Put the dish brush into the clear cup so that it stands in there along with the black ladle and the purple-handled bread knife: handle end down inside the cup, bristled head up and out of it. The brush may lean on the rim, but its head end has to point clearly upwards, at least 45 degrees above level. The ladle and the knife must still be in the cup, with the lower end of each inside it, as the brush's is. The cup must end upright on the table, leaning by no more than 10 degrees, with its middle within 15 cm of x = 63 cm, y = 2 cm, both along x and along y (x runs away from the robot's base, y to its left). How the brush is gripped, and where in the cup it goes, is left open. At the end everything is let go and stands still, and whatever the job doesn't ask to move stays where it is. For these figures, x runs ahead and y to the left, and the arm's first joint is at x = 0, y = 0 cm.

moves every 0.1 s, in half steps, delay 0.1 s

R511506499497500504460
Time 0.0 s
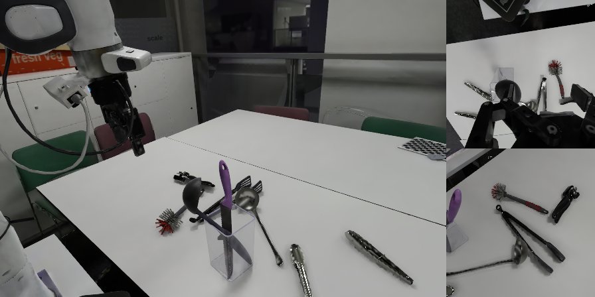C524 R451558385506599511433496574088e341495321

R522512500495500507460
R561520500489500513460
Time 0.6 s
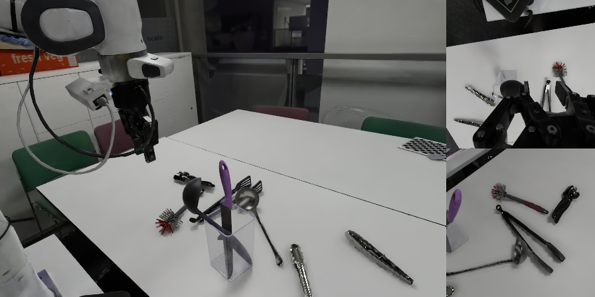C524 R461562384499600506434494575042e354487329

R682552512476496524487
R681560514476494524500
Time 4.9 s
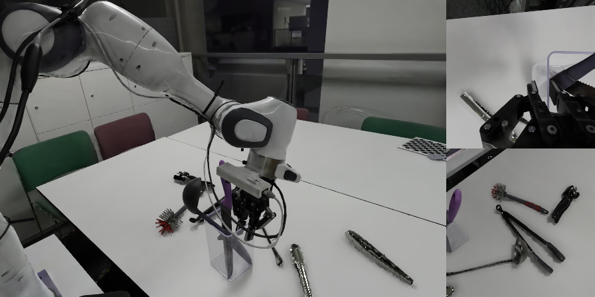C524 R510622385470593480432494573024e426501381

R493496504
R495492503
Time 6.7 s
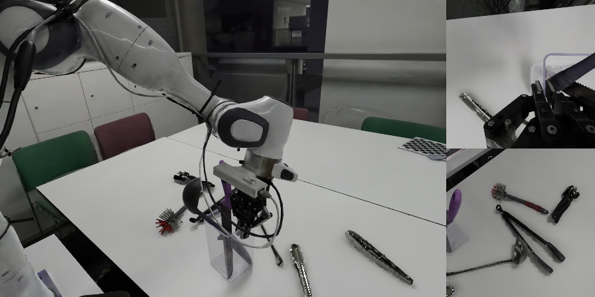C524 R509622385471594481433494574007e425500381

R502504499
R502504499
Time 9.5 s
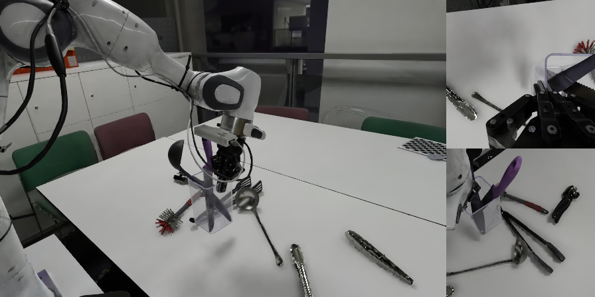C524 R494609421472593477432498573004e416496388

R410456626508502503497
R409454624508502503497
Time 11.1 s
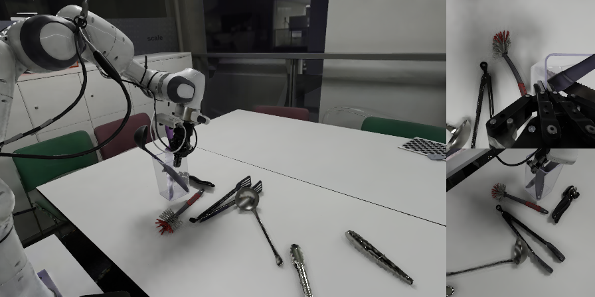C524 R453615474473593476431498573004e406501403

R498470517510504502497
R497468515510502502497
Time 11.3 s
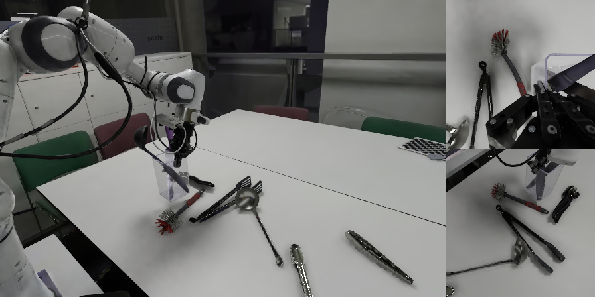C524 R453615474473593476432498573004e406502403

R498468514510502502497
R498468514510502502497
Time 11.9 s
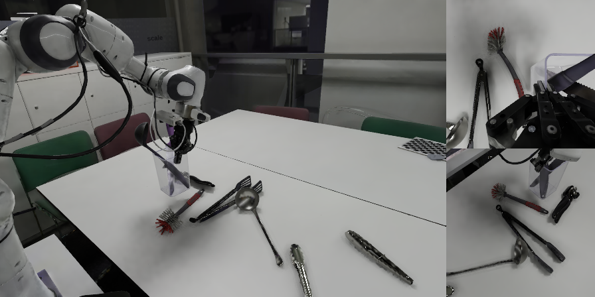C524 R454612477472594480433496574004e406501402

R494496492
R493502490
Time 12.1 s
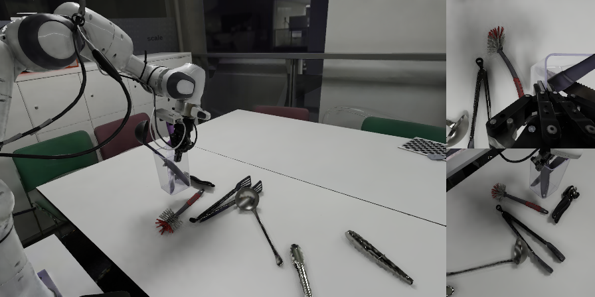C524 R454611477472594481433495574004e406500402

R493504490
R494502492
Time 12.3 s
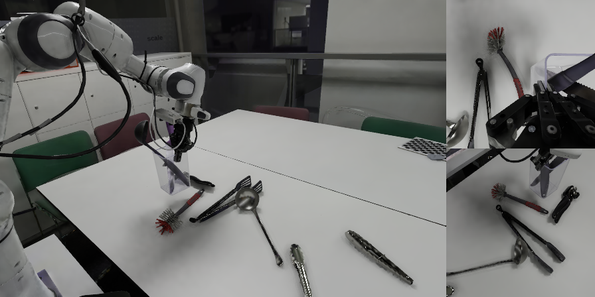C524 R454611477472594481433495574004e406500402

R497500495
hold
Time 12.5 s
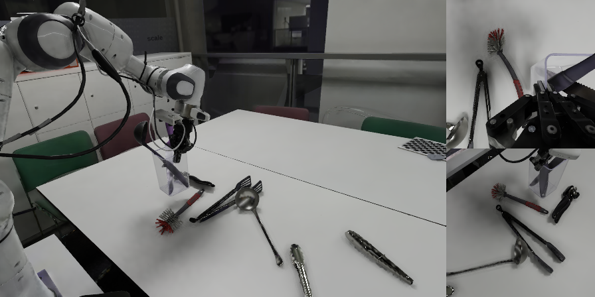C524 R453611476472594480433495574004e406500402

hold
hold
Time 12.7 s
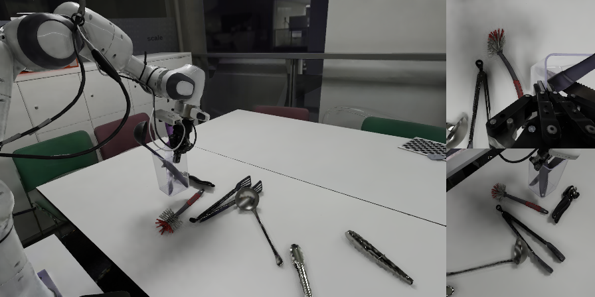C524 R453611476472594480432495574004e406500402

hold
hold
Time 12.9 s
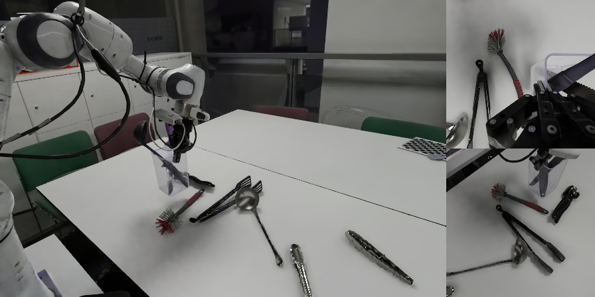C524 R453611476472594480432495573004e406500401

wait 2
R502510499
R502516499
R503532501
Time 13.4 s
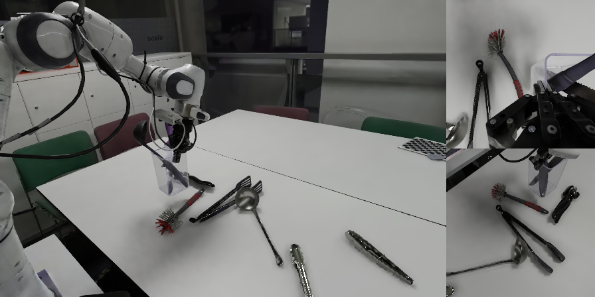C524 R453611476471594480432495573004e406500401

R504546503
R505554506
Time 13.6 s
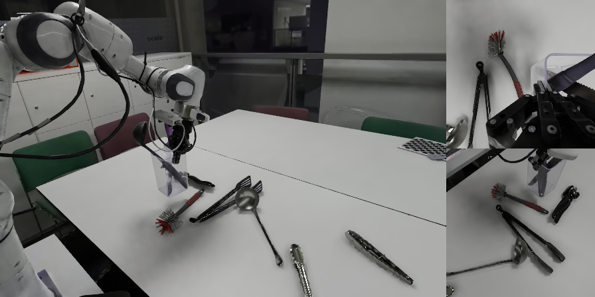C524 R452612475471593479432495573004e406500401

R508560512
R509556513
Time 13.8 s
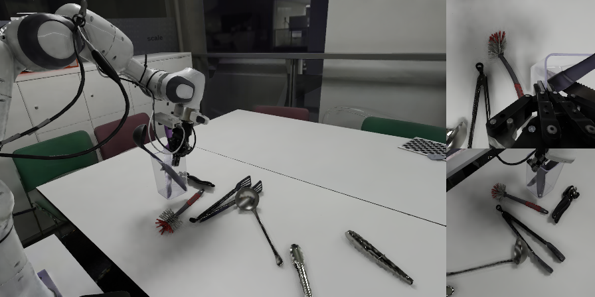C524 R452615474471593479432495573004e406501402

R508550516
R507540519
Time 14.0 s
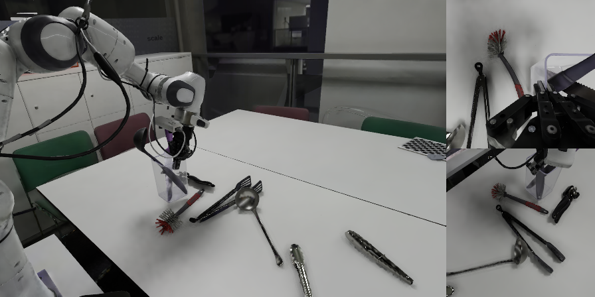C524 R452618474471593478432496573004e407501403

R507532519
R507524519
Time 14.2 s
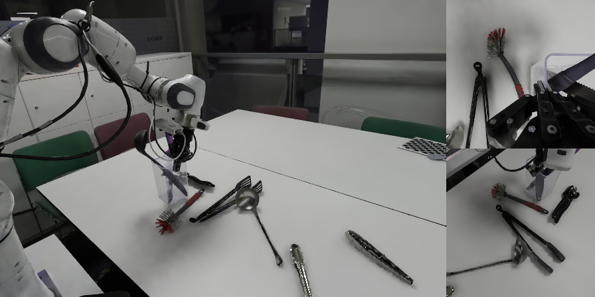C524 R452620474471593478432496573004e407502403

R507520519
R508518516
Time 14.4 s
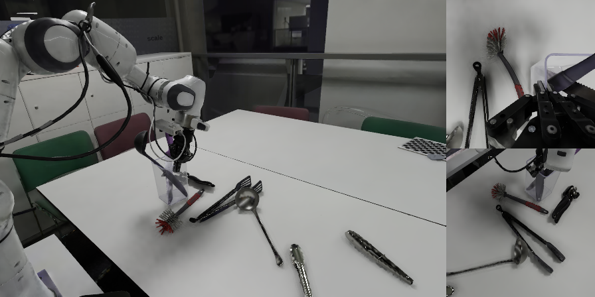C524 R452620474471593478432496573004e407502404

R508518516
R507516514
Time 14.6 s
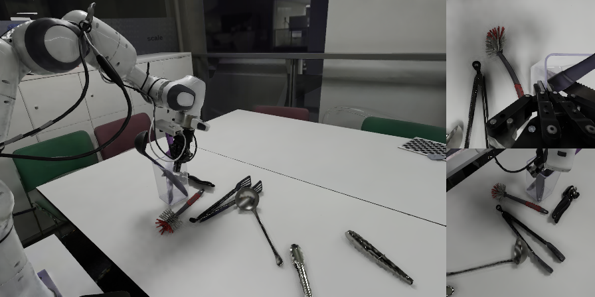C524 R452620475471593479432496573004e407503404

R506512511
R504506507
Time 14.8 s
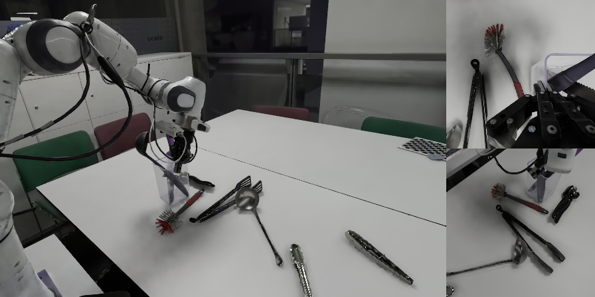C524 R453621475471594480432495573004e407503404

R504506507
R503506505
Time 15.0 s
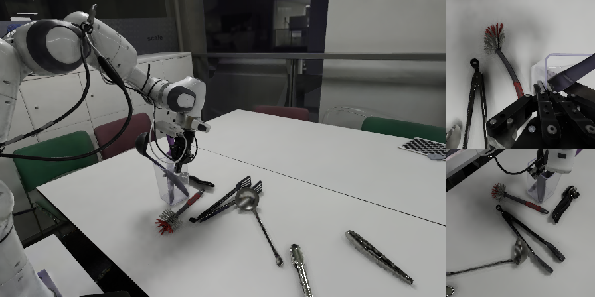C524 R453622475472594480432495573004e407503404

R503506505
R502504504
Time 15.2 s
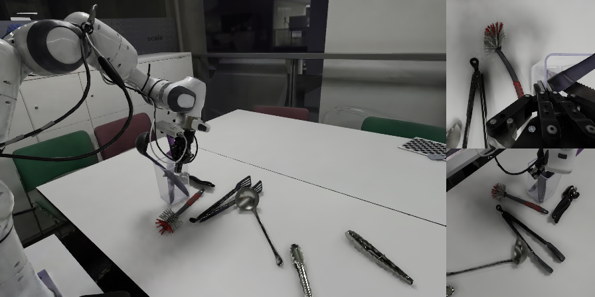C524 R453622476472594480432495573004e408503404

R499504503
hold
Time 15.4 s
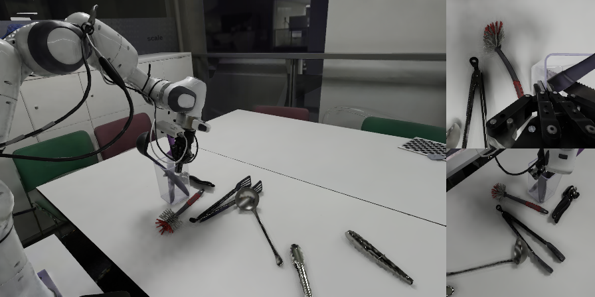C524 R453622476472594480432495573004e408503404

R497504499
R499504498
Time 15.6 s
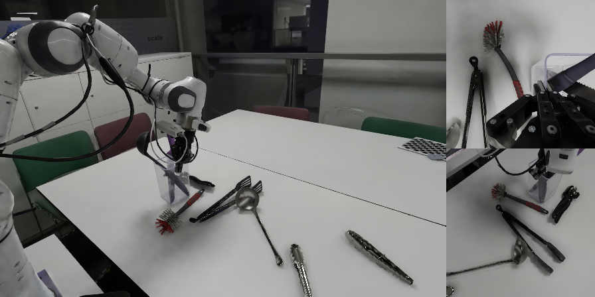C524 R453622476472594481432495573004e408504405

R499504498
R499504498
R499504498
R499504498
R499504498
R499502498500502500521
R499502498500502500521
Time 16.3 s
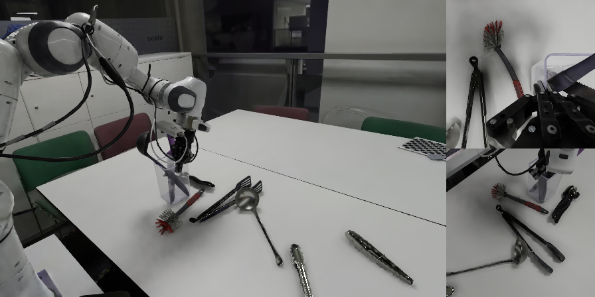C524 R453622476472594481432495573005e408504405

R499500498500502500518
R502494499500502500509
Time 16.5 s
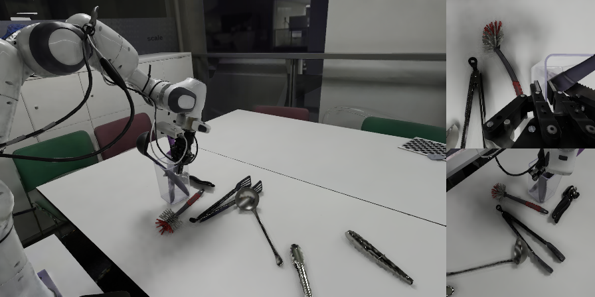C524 R453623476471594480432495573019e408504405

R503488501
R503484501
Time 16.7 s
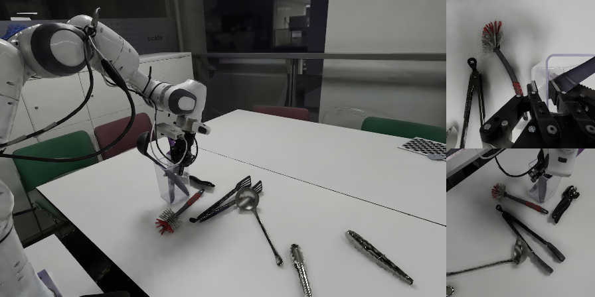C524 R453624476471594480432495573024e408505405

R503484501
R502484499
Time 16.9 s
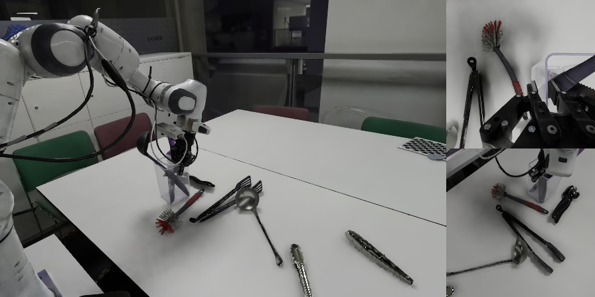C524 R453624477471594480432495573024e408505405

R500486496
R497490495
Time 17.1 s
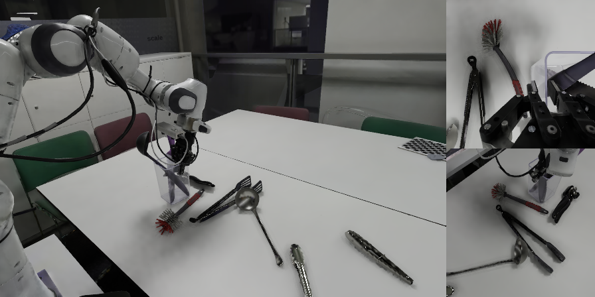C524 R454623477471594481432495573024e408505405

R496490493
R495492494
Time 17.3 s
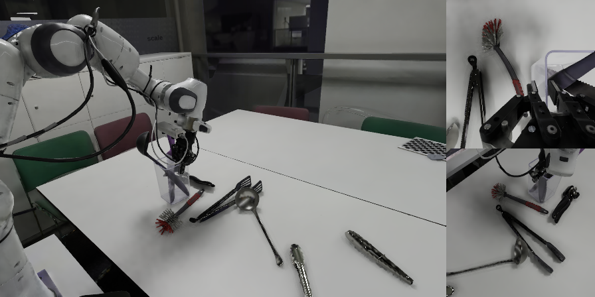C524 R454623477471594481433495574024e408504405

R494494492
R494496492
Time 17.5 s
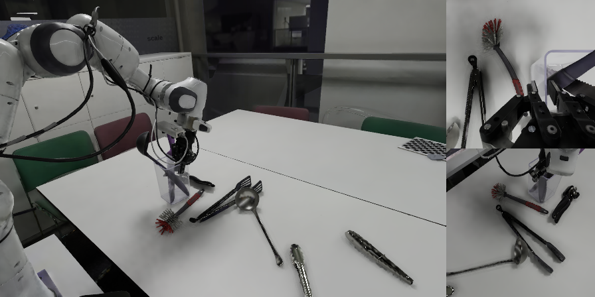C524 R454622477472594481433495574024e408504405

R494498492
R496500493
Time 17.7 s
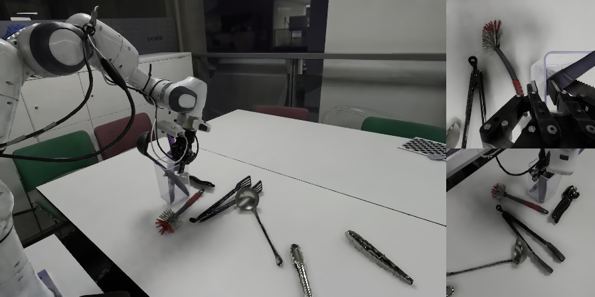C524 R454622477471594481433495574024e408504405

R497502495
hold
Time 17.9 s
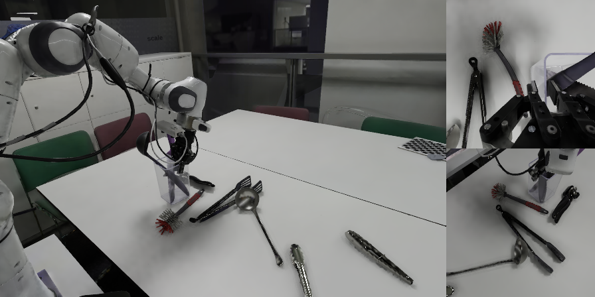C524 R453622476471594481433495574024e408504405

hold
hold
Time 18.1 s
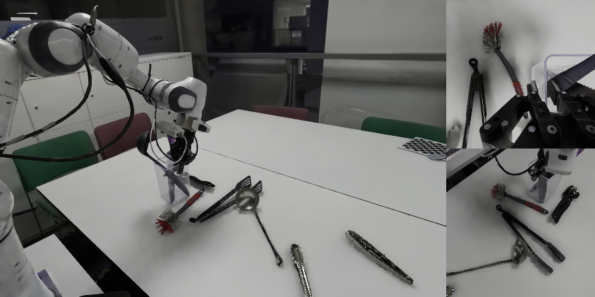C524 R453622476471594480433495574024e408504405

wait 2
R501484502
R501468502
R506432495503496494500
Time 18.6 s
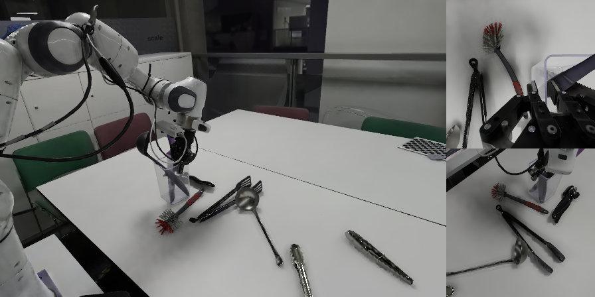C524 R453621476471594481433494574024e408503404

R514402488506496490500
R531416459515480481500
